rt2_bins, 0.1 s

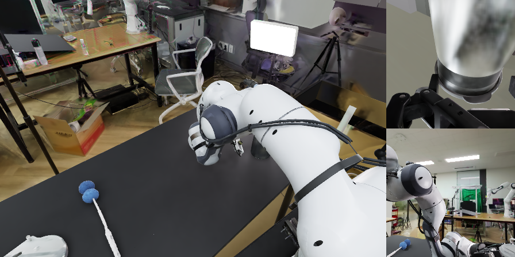R 492 -368 228, -46 -76 45, 86 -52 0, 88. Camera -10 342 803, 64 -44 -63, -56 -83 0

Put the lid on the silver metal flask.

0 131 132 129 128 129 128 0
